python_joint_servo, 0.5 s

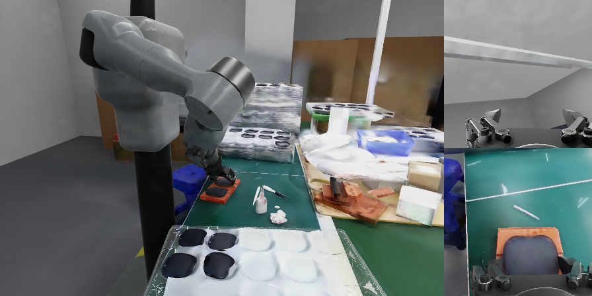R joints 9 62 -100 119 71 -13 28, 228 128 20, 13 66 -74, 98 -19 0, 76. L joints 107 -72 -65 -114 -53 -36 72, 256 251 333, 61 -67 42, -63 -73 -26, 88. Camera 388 -819 473, -17 94 -31, 98 18 0
right.servo_j([0.164, 1.086, -1.742, 2.071, 1.237, -0.223, 0.494])
right.gripper.move(0.076)
left.servo_j([1.870, -1.263, -1.130, -1.988, -0.923, -0.624, 1.261])
left.gripper.move(0.088)

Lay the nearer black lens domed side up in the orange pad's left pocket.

right.servo_j([0.159, 1.095, -1.742, 2.064, 1.238, -0.221, 0.495])
right.gripper.move(0.089)
left.gripper.move(0.089)
